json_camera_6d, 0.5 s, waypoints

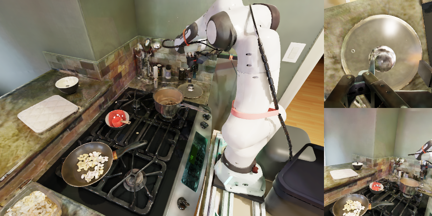R 210 -198 1112, 11 81 58, -58 53 -62, 68. Camera 699, 0 -76 -66
{"arm": {"position": [0.210, -0.198, 1.112], "rotation": [0.809, 0.264, -0.525, -0.577, 0.527, -0.624], "gripper": 0.068}}

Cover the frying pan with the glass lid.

{"arm": {"position": [0.209, -0.199, 1.138], "rotation": [0.822, 0.238, -0.518, -0.555, 0.542, -0.631], "gripper": 0.068}}
